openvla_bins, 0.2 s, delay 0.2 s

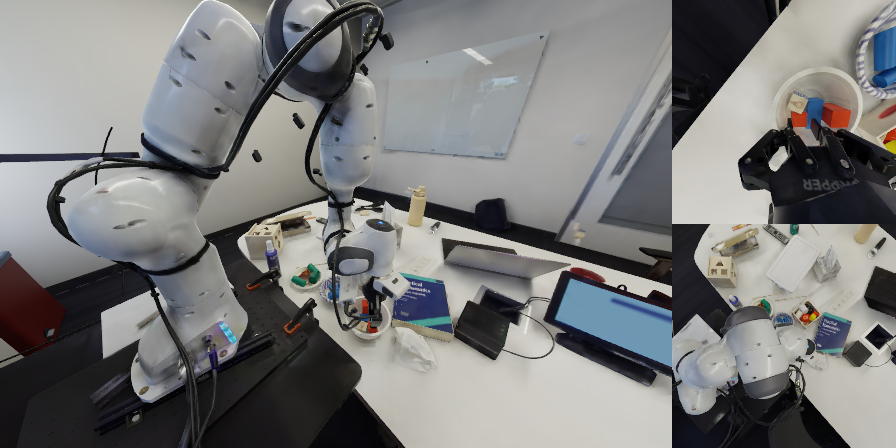R 116 305 641, 2 89 46, 4 -46 89, 38. Camera 631, -2 -89 -45

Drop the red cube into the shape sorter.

128 129 128 128 128 128 111
